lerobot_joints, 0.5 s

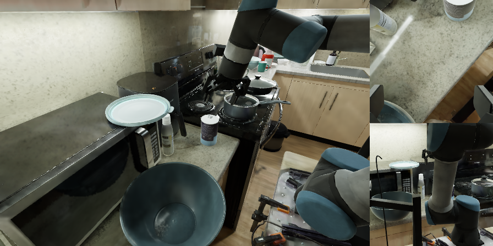R joints -195 -117 119 -109 -91 35, 386 31 275, 27 -8 -96, -75 -64 -15, 85. Camera 197 555 533, 45 -72 -53, -85 -53 0
{"j1.pos": -195.0, "j2.pos": -116.9, "j3.pos": 119.1, "j4.pos": -108.6, "j5.pos": -90.8, "j6.pos": 35.3, "grip.pos": 100}

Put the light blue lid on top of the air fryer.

{"j1.pos": -183.0, "j2.pos": -117.1, "j3.pos": 126.6, "j4.pos": -138.8, "j5.pos": -90.9, "j6.pos": 59.6, "grip.pos": 100}
